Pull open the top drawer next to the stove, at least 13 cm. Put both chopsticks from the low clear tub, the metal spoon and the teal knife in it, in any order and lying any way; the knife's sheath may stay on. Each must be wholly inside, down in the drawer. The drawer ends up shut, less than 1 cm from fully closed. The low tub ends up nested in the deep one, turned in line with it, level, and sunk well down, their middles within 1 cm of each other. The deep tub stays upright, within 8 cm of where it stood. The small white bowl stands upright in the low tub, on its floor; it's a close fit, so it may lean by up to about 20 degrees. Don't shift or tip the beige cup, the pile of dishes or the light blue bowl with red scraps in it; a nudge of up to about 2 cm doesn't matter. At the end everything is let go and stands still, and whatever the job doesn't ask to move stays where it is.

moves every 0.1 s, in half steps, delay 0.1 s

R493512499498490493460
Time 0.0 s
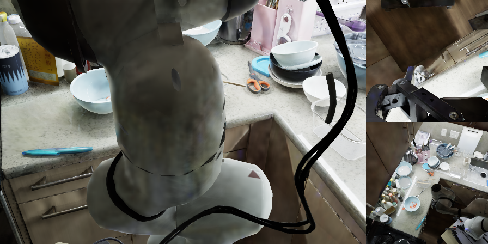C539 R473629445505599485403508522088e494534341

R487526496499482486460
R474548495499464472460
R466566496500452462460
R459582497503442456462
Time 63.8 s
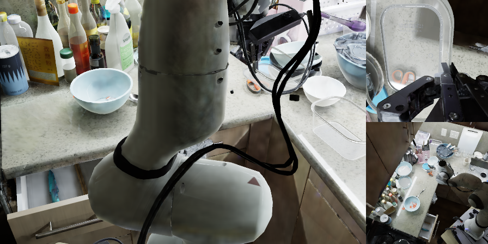C539 R558657492516598507415517451004e511543386

R638490401503502506496
R638498404504502504496
R638502407504500504496
R628508415504500504496
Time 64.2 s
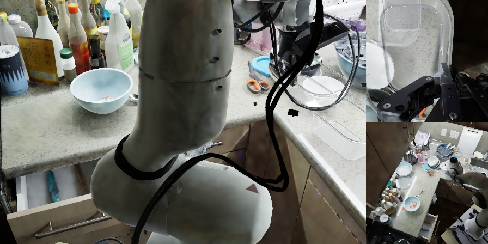C539 R580657476516599506413517454004e516541381

R620510423504500504496
R593508444504500504496
R569508463504498504496
R541506489506496503496
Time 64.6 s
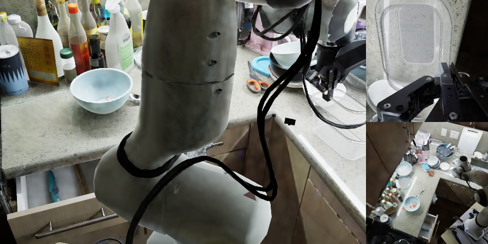C539 R597659464515599506412516456004e519541378

R520506505506496503496
R510506512504496501496
R508504512
R508504512
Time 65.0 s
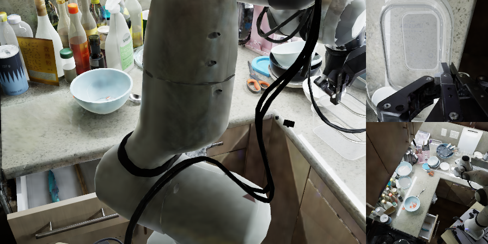C539 R598659463515599506412516456004e520541378

R508502512
R506502511
R506502508
R507500507
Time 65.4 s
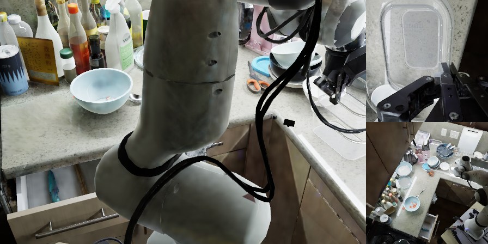C539 R598660464514599508412516455004e520542378

R507498504
R507498504
R504498501
hold
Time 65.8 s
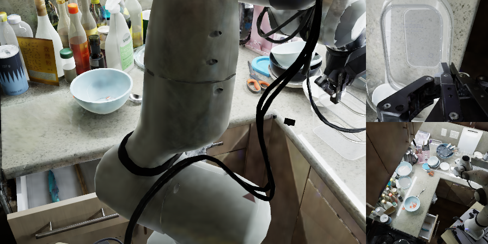C539 R599659465515599508412517455004e521542379

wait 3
R499520499499498501496
R501542499
R501554499
R501560501500496500496
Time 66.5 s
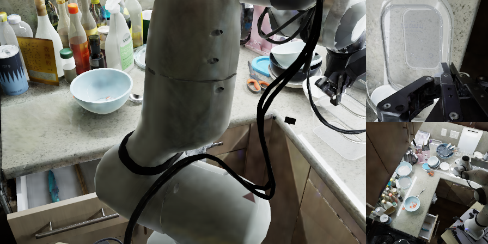C539 R599663464514599507413516454004e522543381

R500560503
R497556503
R496548504
R494540503
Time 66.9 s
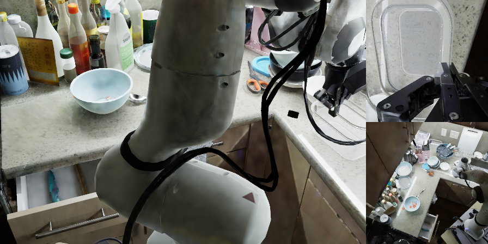C539 R600672464514599507413515453004e524546385

R493532502
R494526500
R494518500
R494510500
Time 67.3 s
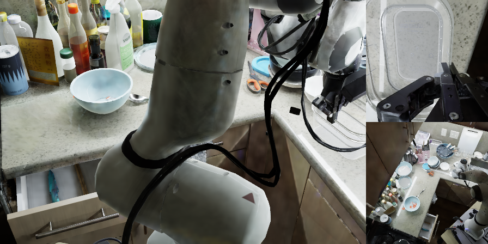C539 R601676465514599507413515453004e525547387

R492506500
R490506499
R490506499
R490506499
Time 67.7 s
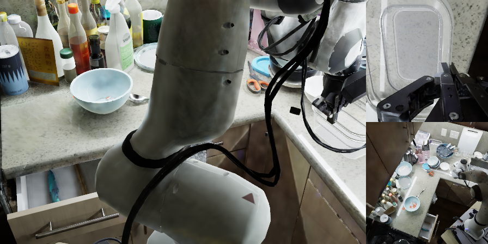C539 R601676465514599508413516453004e525547387

R491504497
R491504497
R491504495
R491502495
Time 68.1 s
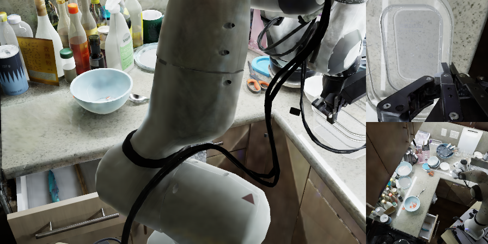C539 R601676465514599508413517453004e525547387

R491502495
R491502495
R494502495
R496502496
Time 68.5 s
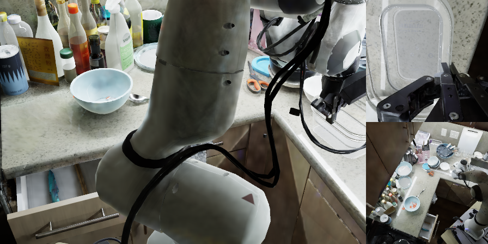C539 R600676465514599509414517453004e525547387

R497502494
R498502496
R498502496
R500502497
R500502497
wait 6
R500502497499502501522
R500502497499502501522
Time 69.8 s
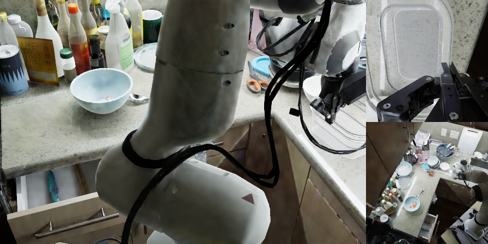C539 R599676465514599508413516453005e525547387

R500500497500502500520
R509492508503500497511
R513486515
R515484516
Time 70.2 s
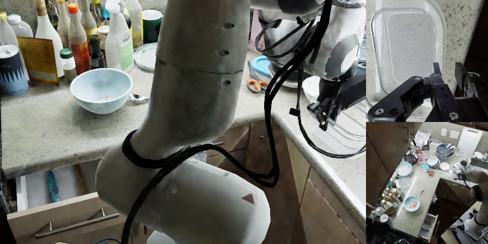C539 R598678463512599507413514453026e525547387

R513484515
R510488512
R507492507
R504498501
